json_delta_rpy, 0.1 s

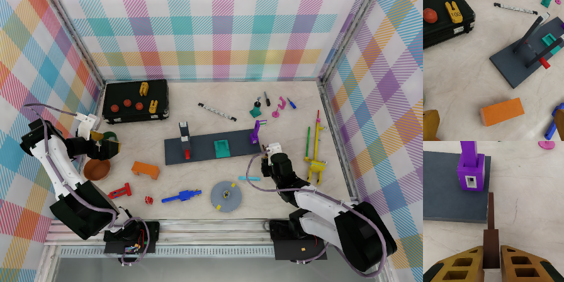R 274 -223 56, 81 10 -58, 18 -98 8, 11. L 258 357 240, 55 -54 -64, -50 -82 26, 93. Camera -163 1 960, 50 1 -87, -1 -100 -1

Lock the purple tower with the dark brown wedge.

{"right": {"position": {"x": 0.2, "y": 3.7, "z": -2.5}, "grip": 0.00}}
